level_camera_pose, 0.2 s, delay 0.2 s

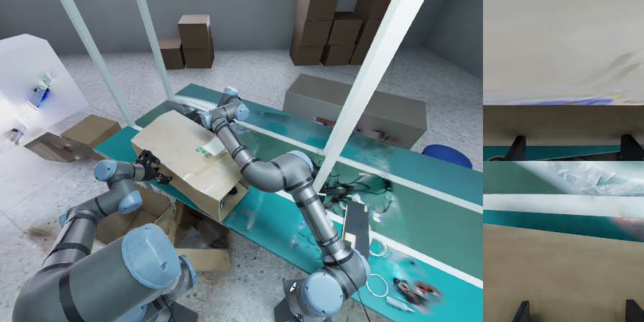R -193 785 845, -45 86 -25, 81 27 -53, 88. L -375 765 592, 29 78 55, 81 10 -57, 88. Camera 989, 0 75 66, 100 1 0
R452696461455586475581527447088 L406691398529578555581510443088

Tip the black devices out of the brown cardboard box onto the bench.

R452694458456585472585529455088 L413689392523578558586512450088
